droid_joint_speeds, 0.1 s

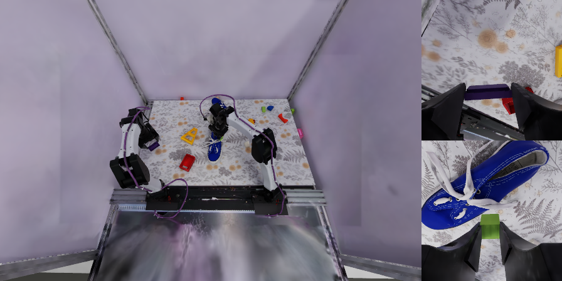R joints 37 123 110 -62 -5 -13, 349 -24 103, 16 24 -96, 78 -62 -3, 25. L joints 16 86 75 -65 -4 -26, 273 383 151, 23 14 -96, 67 -74 6, 63. Camera -174 6 953, 50 3 -87, 1 -100 -2

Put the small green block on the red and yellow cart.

[-0.53, 0.06, 0.11, -0.02, 0.11, 0.37, 1.00, -0.14, -0.08, -0.16, 0.05, -0.05, -0.21, 0.73]
